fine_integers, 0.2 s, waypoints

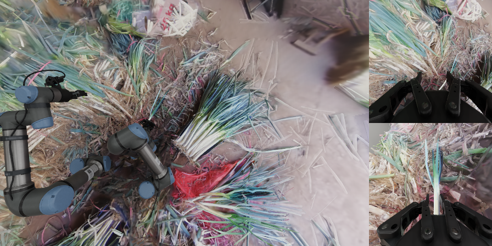R 512 -11 103, 63 30 -72, -14 -86 -48, 30. L 464 287 624, 38 4 -93, 49 -86 16, 68. Camera 309 -455 1489, 20 7 -98, 29 -96 -1
51235,-1132,10340,-25358,4197,-8615,3022,46372,28655,62352,29096,8137,5868,6752

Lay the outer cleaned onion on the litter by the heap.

49529,-2392,13208,-25329,4206,-8630,2966,46372,28655,62354,29098,8137,5863,6801
